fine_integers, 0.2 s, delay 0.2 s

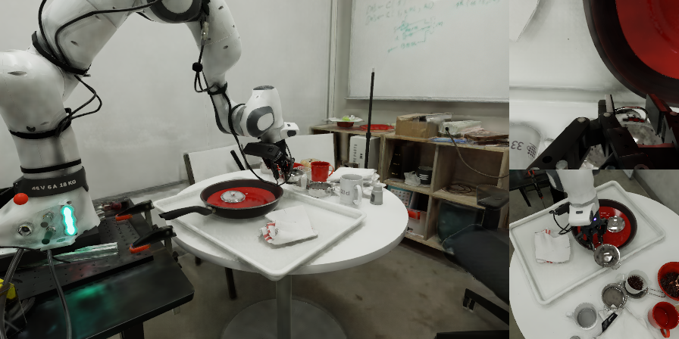R 674 44 113, 28 11 -95, -28 96 3, 36. Camera 32 -776 450, 52 81 -28, 84 -55 -3
67406,4445,11344,-3909,28174,1023,3631

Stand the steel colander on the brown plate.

52834,5656,10077,-3968,28255,692,0
